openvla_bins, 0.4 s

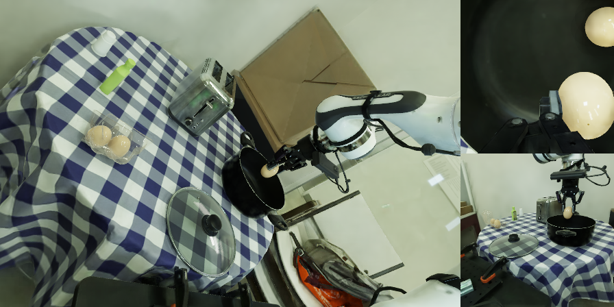R 144 51 956, -74 51 45, -65 -36 -67, 43. Camera 508, 73 -51 -45

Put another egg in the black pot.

96 124 175 128 128 128 86
